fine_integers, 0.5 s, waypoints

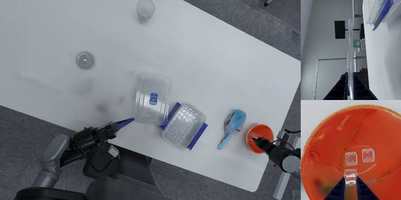R 335 -557 49, 27 -6 -96, -23 -97 -1, 18. L 201 93 135, 68 -73 0, 0 0 -100, 10. Camera 278 172 852, 4 -16 -99, 39 -91 16
33504,-55715,4928,30646,-3602,4293,1757,20113,9257,13535,-7037,17831,-17811,968

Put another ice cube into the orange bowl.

33596,-55801,3062,30546,-3595,4321,3257,20114,9273,13543,-7033,17824,-17813,0
